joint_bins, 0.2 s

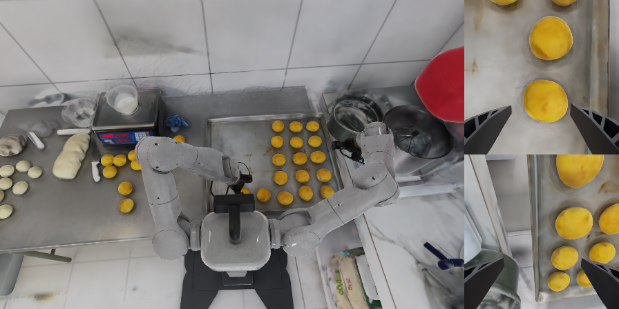R joints -123 37 76 -68 -68 -38 -39, 451 -544 134, 34 14 -93, -1 99 15, 89. L joints 133 83 -132 -124 -116 22 -5, 264 -38 72, 1 -27 -96, -100 -6 0, 82. Camera -164 -6 1200, 49 1 -87, -3 -100 -2

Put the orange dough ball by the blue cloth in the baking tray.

128 128 128 128 128 128 128 254 129 128 128 128 128 128 128 232
